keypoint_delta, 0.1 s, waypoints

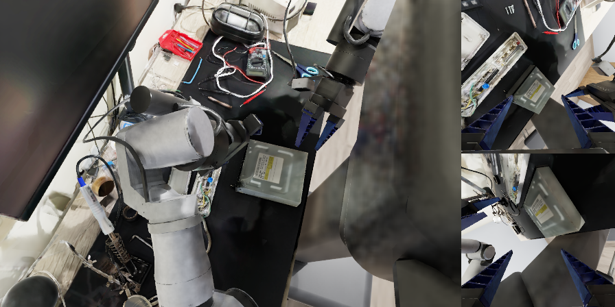R 183 548 278, -44 63 -64, 65 71 25, 103. L 24 541 267, 39 82 42, 71 -56 43, 103. Camera 690, 0 91 42, 100 0 0

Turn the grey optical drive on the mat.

R508505489499499499504498492 L504505508507497496508500499
